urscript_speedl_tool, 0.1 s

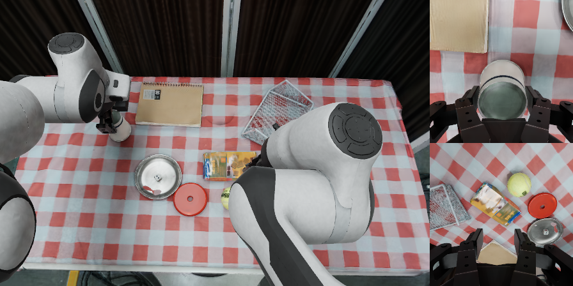R 98 636 233, -20 95 23, -76 0 -64, 40. L -295 819 427, -1 100 0, 1 0 -100, 55. Camera 896, 0 92 40, 100 0 0

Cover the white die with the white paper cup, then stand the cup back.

speedl(in_tool([0.000, 0.000, 0.000, 0.00, 0.00, 0.00]), a=5) # right
rq_move(136) # right
speedl(in_tool([0.001, 0.002, 0.029, 0.00, 0.00, 0.00]), a=5) # left
rq_move(89) # left
